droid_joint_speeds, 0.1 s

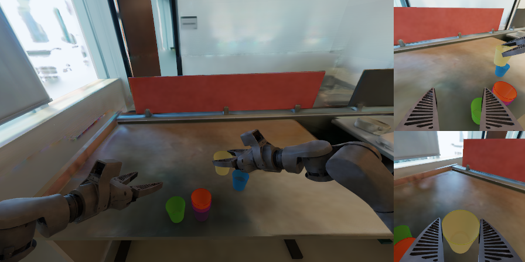R joints -45 -42 -6 -135 46 -64 9, 559 -68 225, 64 56 -53, 67 -74 2, 83. L joints 86 29 -33 -158 -42 65 -13, 441 217 226, 77 -35 -53, -42 -91 0, 104. Base. Camera 50 23 668, 85 2 -52, 1 -100 -2

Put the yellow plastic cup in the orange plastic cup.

[-0.30, -0.11, -0.24, -0.74, 0.08, -0.02, 0.10, 0.37, 0.00, 0.00, 0.00, 0.00, 0.00, 0.00, 0.00, 0.11, 0.000, 0.000, 0.00]
